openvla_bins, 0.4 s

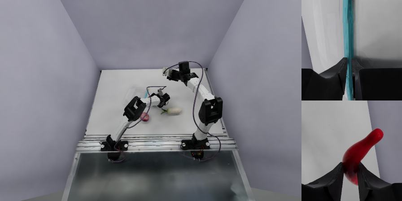R 164 -199 954, -53 -23 82, 20 -97 -14, 22. L -44 -7 1084, -54 -35 77, 56 53 64, 8. Camera 951, -2 -50 -87

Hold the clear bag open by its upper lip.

128 128 128 128 128 128 25 128 128 128 128 128 128 14
